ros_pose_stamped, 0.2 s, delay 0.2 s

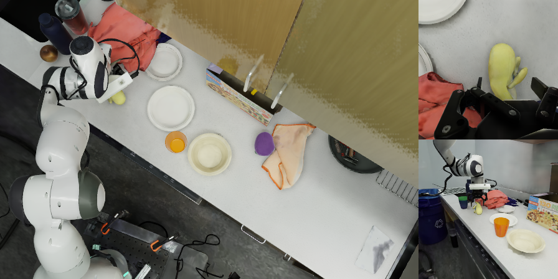R 615 236 44, -3 0 -100, -84 54 2, 88. Camera 295 -286 1460, 19 7 -98, 36 -93 0
pose: {position: {x: 0.6149, y: 0.2355, z: 0.0439}, orientation: {x: 0.479, y: -0.878, z: -0.006, w: 0.015}}
gripper: {position: 0.0882}

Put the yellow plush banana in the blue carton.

pose: {position: {x: 0.6091, y: 0.2325, z: 0.0227}, orientation: {x: 0.475, y: -0.880, z: 0.000, w: 0.003}}
gripper: {position: 0.0842}
